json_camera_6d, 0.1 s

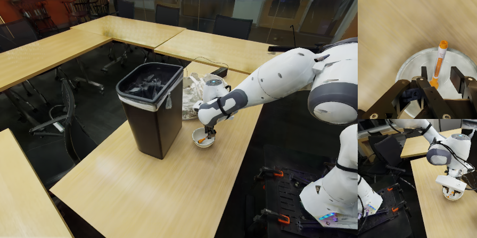R 165 87 986, 6 71 70, 23 68 -70, 36. Camera 822, -2 -71 -70
{"arm": {"position": [0.165, 0.087, 0.986], "rotation": [0.972, -0.200, 0.125, 0.229, 0.676, -0.700], "gripper": 0.036}}

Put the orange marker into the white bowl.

{"arm": {"position": [0.165, 0.079, 0.977], "rotation": [0.972, -0.200, 0.124, 0.228, 0.676, -0.701], "gripper": 0.036}}
